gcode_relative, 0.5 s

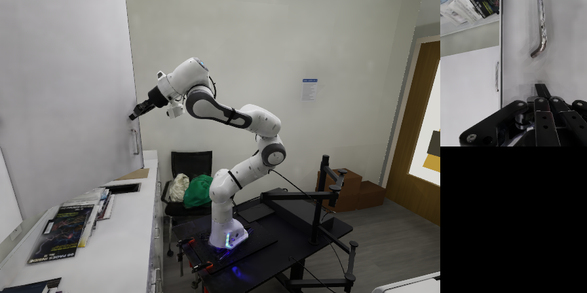R 385 -58 712, 63 -52 -57, 64 77 2, 0. Camera 563 863 857, -51 -81 -29, -84 54 0

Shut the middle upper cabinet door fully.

G91 G1 X81.2 Y-91.9 Z-0.2 A0.3 B0.0 C5.4 S0.0
